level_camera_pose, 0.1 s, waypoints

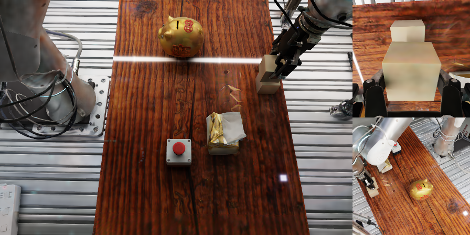R 291 675 446, -17 98 0, -5 0 -100, 62. Camera 803, 0 92 38, 100 0 0
R573669361483598500495500400062

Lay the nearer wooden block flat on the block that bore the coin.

R577676363483598500498500400022
